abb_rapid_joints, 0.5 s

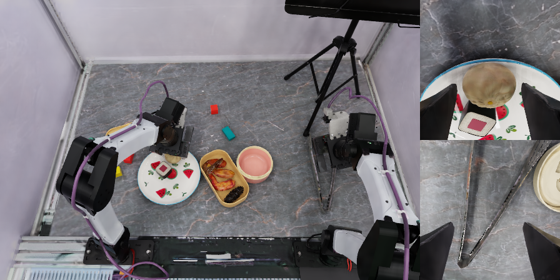R joints -9 66 46 -40 -7 -20, 254 -330 99, 50 5 -87, 22 -97 7, 84. L joints -25 100 62 -33 -5 -13, 314 165 36, 33 -7 -94, -20 -98 0, 74. Camera -169 7 969, 49 3 -87, 1 -100 -3
T_ROB_R: MoveAbsJ [-8.8,66.5,45.6,-40.1,-7.0,-20.1], vmax, fine, tool0;
T_ROB_R: g_MoveTo 84.0;
T_ROB_L: MoveAbsJ [-25.0,99.6,62.1,-33.2,-4.7,-12.5], vmax, fine, tool0;
T_ROB_L: g_MoveTo 73.7;

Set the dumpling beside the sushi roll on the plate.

T_ROB_L: MoveAbsJ [-25.0,99.7,61.9,-32.5,-4.7,-12.5], vmax, fine, tool0;
T_ROB_L: g_MoveTo 73.6;
